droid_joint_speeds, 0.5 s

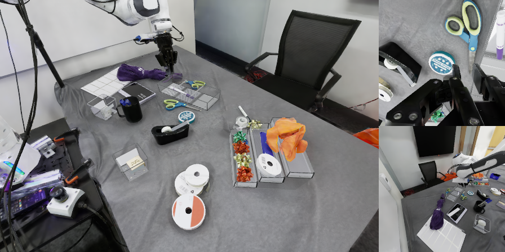R joints 29 45 -24 -81 -4 111 76, 675 54 179, -13 -38 -91, 89 36 -28, 23. Camera 268 -724 632, 39 62 -68, 82 -57 -6

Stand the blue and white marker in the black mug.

[-0.45, 0.56, 0.31, 1.01, 0.22, -0.36, -0.53, 0.73]
